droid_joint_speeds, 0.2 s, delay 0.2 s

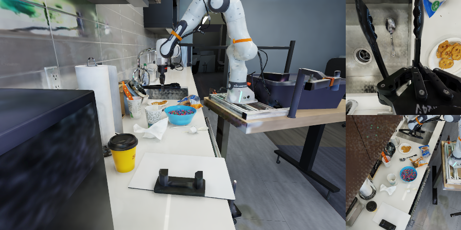R joints -3 19 -26 -129 16 145 -22, 468 -265 98, 0 1 -100, 34 94 1, 7. Camera 750 1113 380, -24 -91 -34, -97 25 1

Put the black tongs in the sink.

[-0.28, 0.30, 0.17, 0.09, 0.21, 0.20, -0.32, 1.00]
